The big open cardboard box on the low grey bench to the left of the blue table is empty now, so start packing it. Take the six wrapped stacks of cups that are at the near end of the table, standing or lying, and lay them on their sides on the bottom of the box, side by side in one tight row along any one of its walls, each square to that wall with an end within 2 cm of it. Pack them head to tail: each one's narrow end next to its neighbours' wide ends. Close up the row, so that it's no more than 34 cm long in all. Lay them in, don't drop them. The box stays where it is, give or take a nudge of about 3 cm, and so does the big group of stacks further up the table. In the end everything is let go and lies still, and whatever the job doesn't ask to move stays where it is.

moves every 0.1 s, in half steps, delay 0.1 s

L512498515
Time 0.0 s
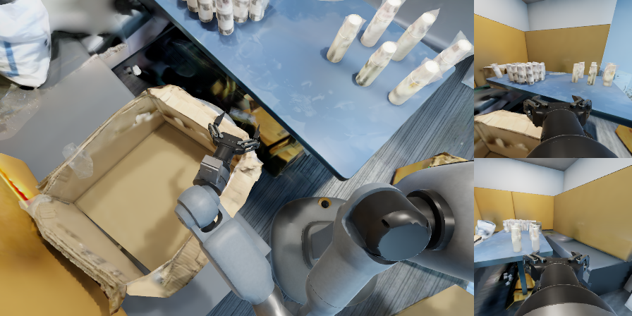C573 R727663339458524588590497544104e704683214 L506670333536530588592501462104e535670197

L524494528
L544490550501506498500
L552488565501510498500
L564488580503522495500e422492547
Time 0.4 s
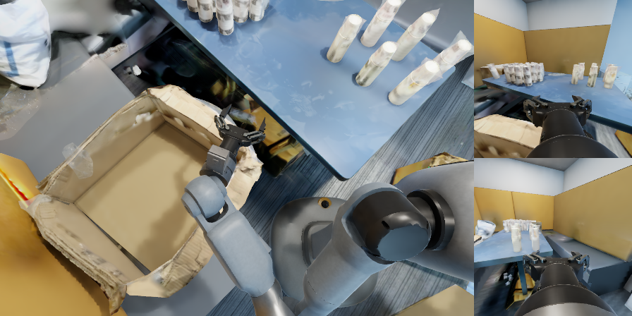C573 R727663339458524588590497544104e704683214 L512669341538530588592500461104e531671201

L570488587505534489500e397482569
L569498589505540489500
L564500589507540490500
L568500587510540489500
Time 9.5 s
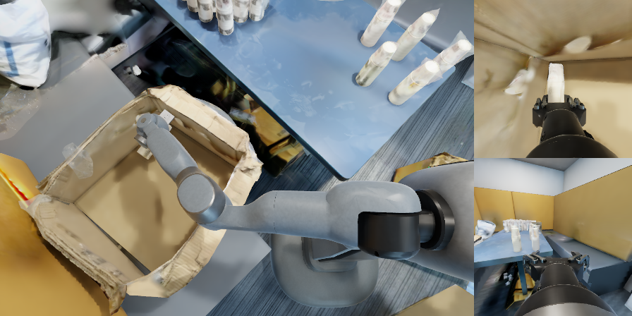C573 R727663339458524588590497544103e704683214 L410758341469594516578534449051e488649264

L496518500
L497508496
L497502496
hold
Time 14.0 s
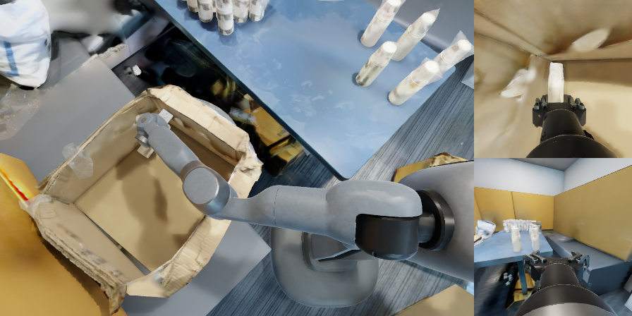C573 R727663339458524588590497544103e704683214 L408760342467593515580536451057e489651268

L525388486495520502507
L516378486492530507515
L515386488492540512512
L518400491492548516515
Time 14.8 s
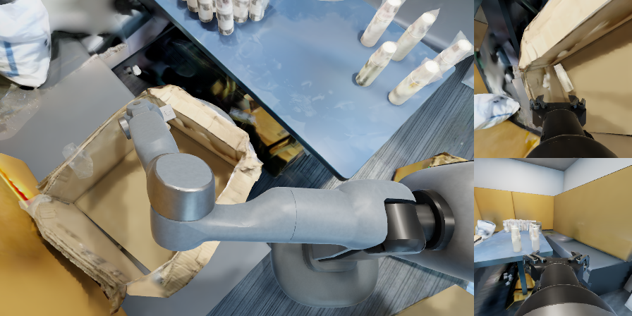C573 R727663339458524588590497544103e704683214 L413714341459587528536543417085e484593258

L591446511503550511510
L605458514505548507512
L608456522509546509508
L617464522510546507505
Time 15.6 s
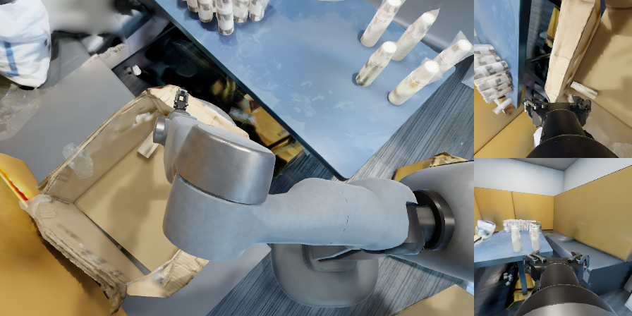C573 R727663339458524588590497544103e704683214 L454692352474574562467553422102e499563258

L622472525505540512500
L622474525505540512500
L623472527507540513500
L625476524504542513500
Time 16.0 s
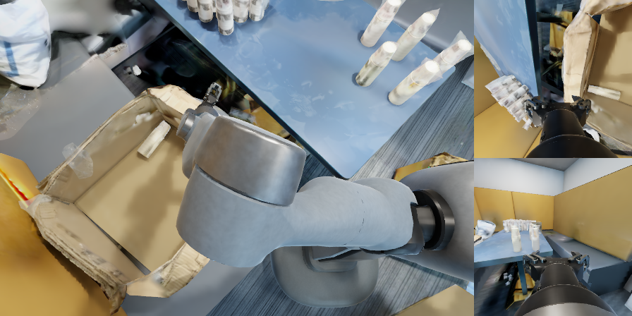C573 R727663339458524588590497544103e704683214 L478685358487569571441552439102e504557258

L625476524504542513500
L621476522507542513500
L621478522505542512500
L620478521505542512500
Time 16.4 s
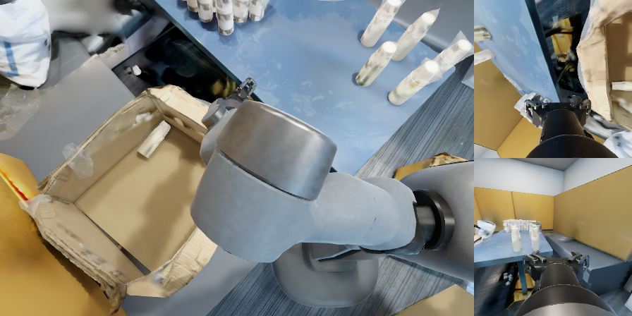C573 R727663339458524588590497544103e704683214 L503679363503565576420547463102e508553259

L620476521507544513500
L618480516508544511500
L617480517508546511500
L616480515510546512500
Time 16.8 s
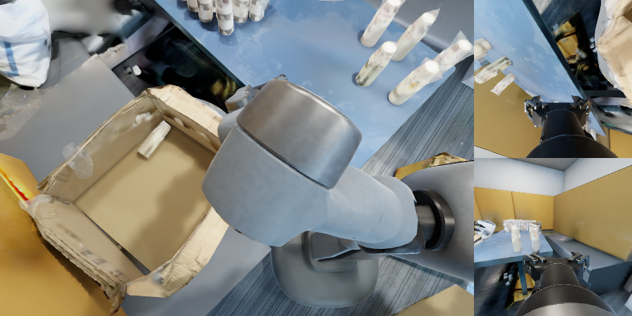C573 R727663339458524588590497544103e704683214 L528674367522562576409540494102e511551263

L614478514512546511500
L613482508514546507500
L608482508514548507500
L604484508517546506500
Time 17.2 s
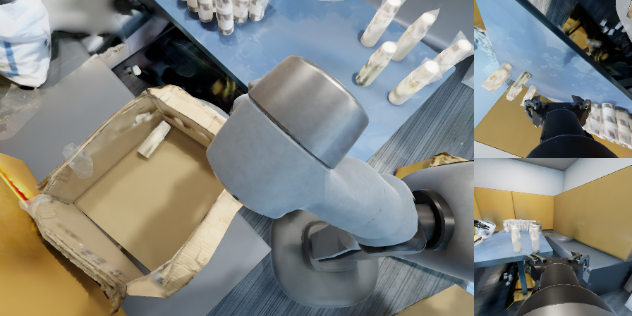C573 R727663339458524588590497544103e704683214 L552670369543557570410531529102e511551268

L603482510524546506500e476530530
L601486505526546502500e466542532
L598486506528544503500
L598490506529538504500
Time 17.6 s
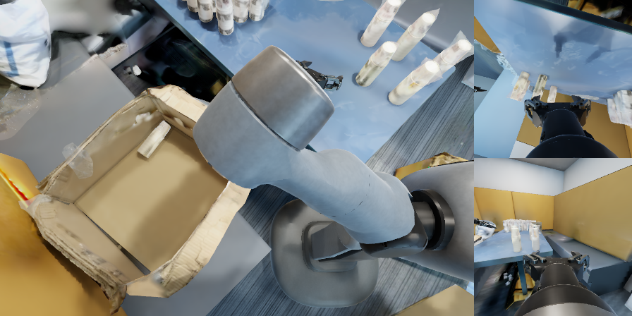C573 R727663339458524588590497544103e704683214 L574666370564547561425519563102e507557275

L601494505529534504500e468554540
L593504503521524506500e466556532
L580506510517512506500
L567514505509508505500
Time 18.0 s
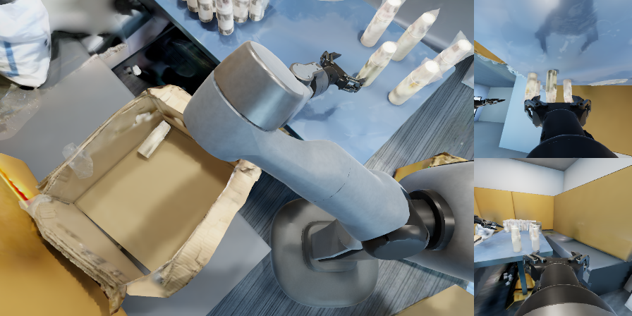C573 R727663339458524588590497544103e704683214 L593665372574539555440501580102e502565284

L550524503e487540534
L523516503e478538511
L505504503
hold
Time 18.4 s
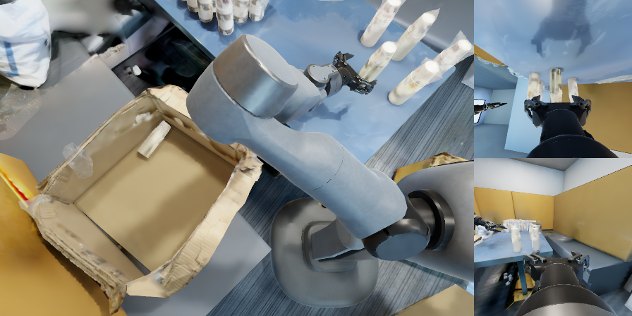C573 R727663339458524588590497544103e704683214 L602668372575539554442499581102e502570290

hold
hold
L511514510
L524526519
L536540525500500500494e501544555
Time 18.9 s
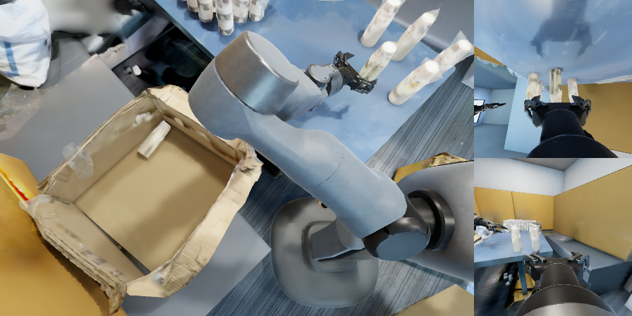C573 R727663339458524588590497544103e704683214 L603670374574539554442499581102e502572293

L544548529500500500494e503558560
L542540528498500499483
L542530528498500499486
L532520525501500498484
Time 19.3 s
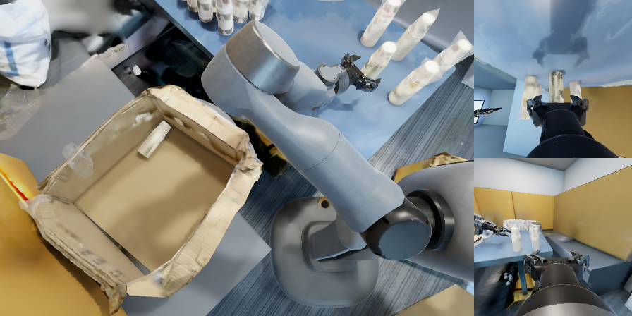C573 R727663339458524588590497544103e704683214 L612677380574539554442499581091e505580304

L525516517500500500491e500532522
L512508511500500500460e487530504
L504500505500500500462
L497502501500500500473
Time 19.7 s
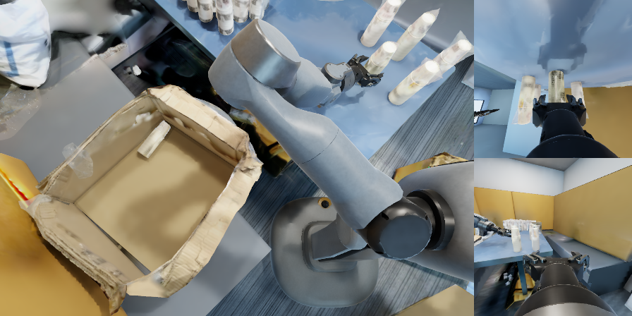C573 R727663339458524588590497544103e704683214 L616680383575539554442499581061e506584309

L500498500500500500491
L500498500500500500491e487514491
L500498500500500500491e485516490
L496486498
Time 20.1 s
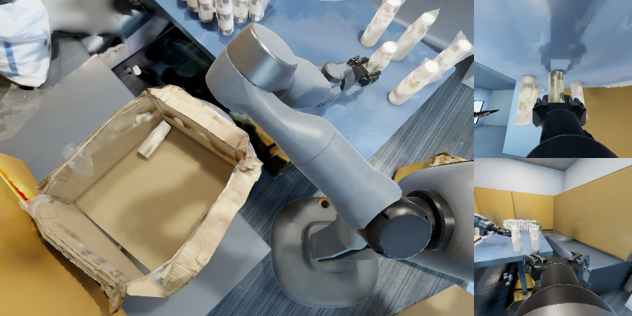C573 R727663339458524588590497544103e704683214 L616680383575539554442499581051e505585308

L496474495
L492456494
L489446490
L491444491
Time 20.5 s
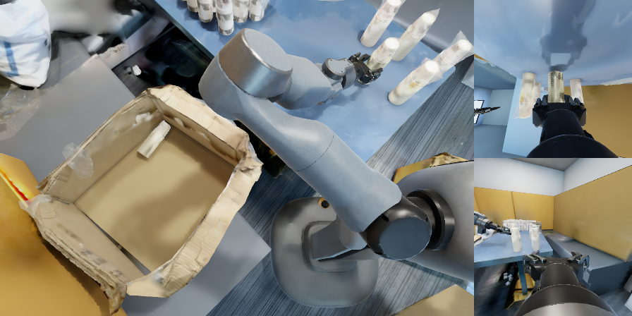C573 R727663339458524588590497544103e704683214 L614674382574539554442499581051e502583303

L491450491
L496472494
L499490497
hold
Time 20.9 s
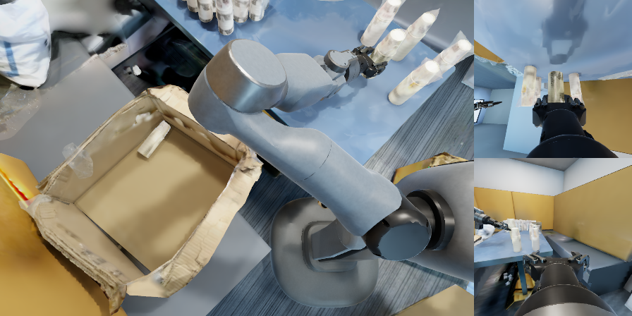C573 R727663339458524588590497544103e704683214 L613666381575539554442499581051e499580297

hold
hold
L487486498
L477470497
L444468500497494505490
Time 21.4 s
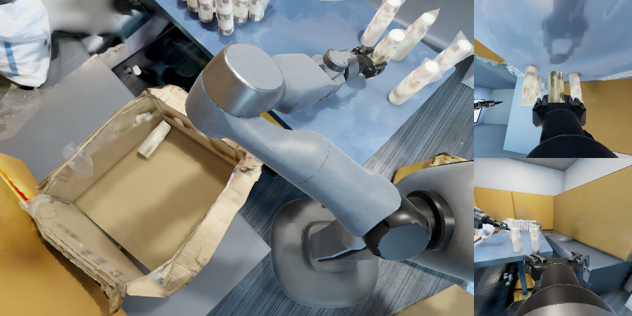C573 R727663339458524588590497544103e704683214 L611664381575539554442499581051e498580293

L419476501492490512490
L401480501483482511490
L390484500475474510490
L390490495470468502490
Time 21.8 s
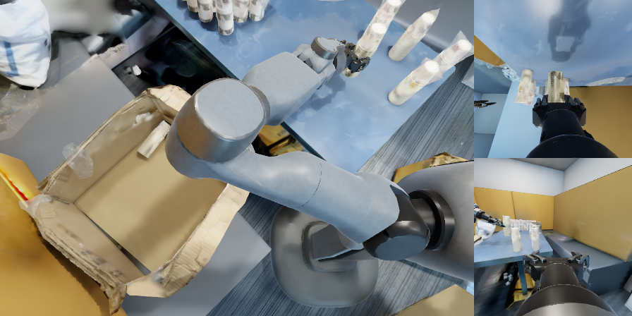C573 R727663339458524588590497544103e704683214 L593661380565551556434503575051e492580278

L394494493467466499490e474528424
L395500491466462496490e478532433
L399498491467460494490
L400502485468460493490
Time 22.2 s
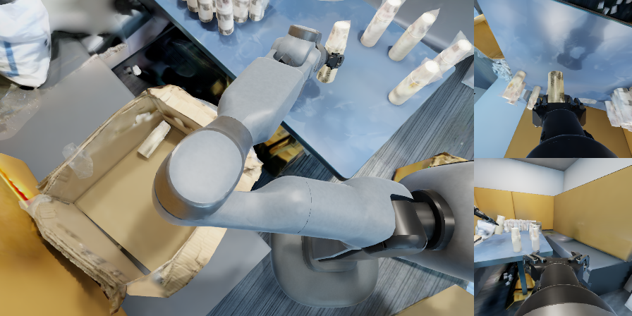C573 R727663339458524588590497544103e704683214 L571661378551565556417521552051e488583263

L397502486470460493490
L396506480470460493490e526442462
L390506477473460495490e541416469
L385510475475460496490
